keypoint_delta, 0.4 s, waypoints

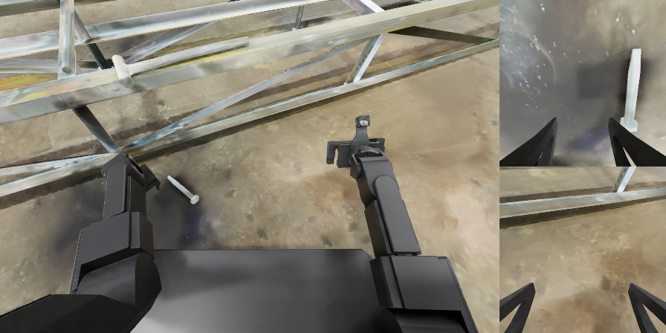R 303 532 384, 9 56 82, 99 -15 -1, 99. L -310 670 280, 6 100 1, 71 -5 70, 54. Base. Camera 764, 2 87 50, 100 -2 0

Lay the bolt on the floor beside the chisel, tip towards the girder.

R500500500500500500500501499 L567520546504497517509503496 B500500499
